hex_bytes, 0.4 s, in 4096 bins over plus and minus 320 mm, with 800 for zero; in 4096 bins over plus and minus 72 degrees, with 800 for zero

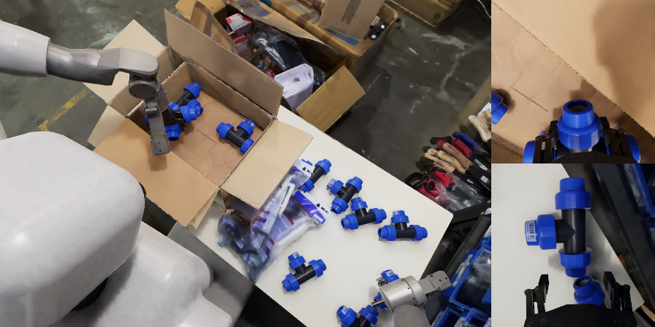R 422 964 -63, 30 95 -9, 33 -19 -92, 72. L -221 806 411, 2 100 0, -99 2 -15, 55. Camera 1058, 0 94 35, 100 0 0

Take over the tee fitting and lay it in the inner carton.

7F88058308008008000007E1825826800800800CDD
